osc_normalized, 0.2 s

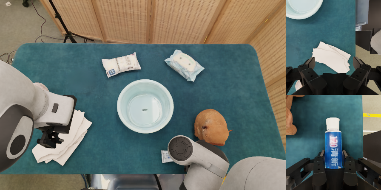R 271 -216 21, -1 -29 -96, -100 -6 3, 36. L 324 242 298, -4 0 -100, -100 2 4, 85. Camera 229 -11 849, 36 1 -93, 6 -100 1

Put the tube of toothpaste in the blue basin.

[-0.001, -0.001, -0.003, 0.000, 0.005, -0.002, 1.00, 0.000, 0.000, 0.000, 0.000, 0.000, 0.000, -1.00]
